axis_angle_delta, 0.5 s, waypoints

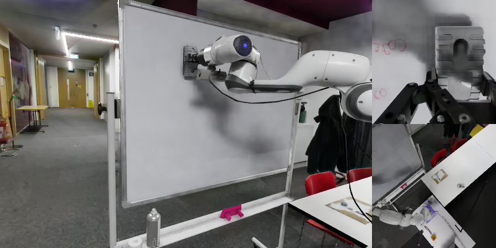R 718 340 808, 100 -1 -4, 1 100 0, 56. Camera -144 843 659, 86 -49 -15, -49 -87 4

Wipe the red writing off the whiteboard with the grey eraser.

position: 0.4 0.9 0.2; rotation: -0.91 0.29 0.31 0.7; gripper: 1.6
